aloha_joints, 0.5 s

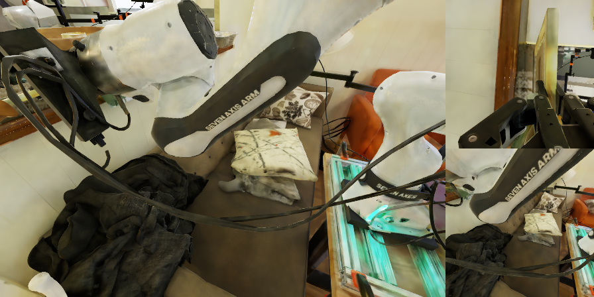R joints 71 38 -57 -113 -1 205 124, 752 298 667, 93 17 -32, 31 7 95, 12. Camera 310 481 802, 28 -73 -63, -93 -37 2
[1.235, 0.655, -0.991, -1.973, -0.026, 3.579, 2.157, 0.14]

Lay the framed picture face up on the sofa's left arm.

[1.644, 0.392, -1.294, -2.199, -0.064, 3.344, 2.063, 0.00]
